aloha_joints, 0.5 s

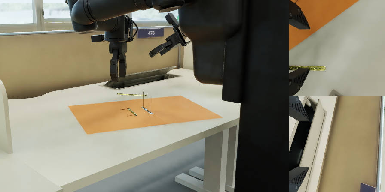R joints -13 -24 -11 -117 -10 69 29, 590 -326 141, 78 24 -58, 29 -96 -1, 108. L joints -79 23 -91 -93 164 -14 84, 470 4 77, 0 0 -100, 53 -85 0, 95. Camera -667 957 389, 69 -68 -25, -70 -72 0
[-1.379, 0.402, -1.580, -1.616, 2.868, -0.244, 1.472, 0.88, -0.220, -0.419, -0.189, -2.040, -0.170, 1.206, 0.512, 1.00]

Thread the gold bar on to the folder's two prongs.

[-1.347, 0.198, -1.608, -1.398, 2.857, -0.247, 1.431, 0.35, -0.220, -0.419, -0.189, -2.040, -0.170, 1.206, 0.512, 1.00]
